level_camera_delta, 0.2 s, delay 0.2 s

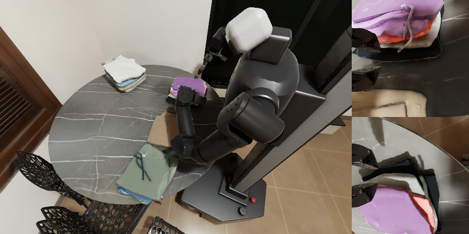R 194 758 1116, -49 80 -34, -30 -52 -80, 26. L 46 785 786, -4 86 50, -30 47 -83, 29. Camera 866, 0 77 64, 100 0 0

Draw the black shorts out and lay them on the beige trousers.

R468524490500495500501 L502528519500500500501
